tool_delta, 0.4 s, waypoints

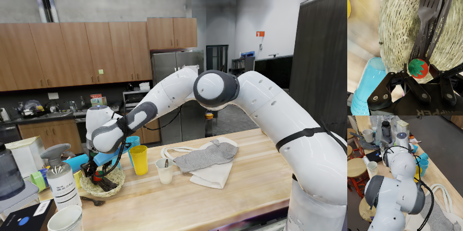R -388 431 605, -25 97 8, -54 -7 -84, 59. Camera 470, -2 27 96, 100 8 0

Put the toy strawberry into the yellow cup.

R500500500500500500456
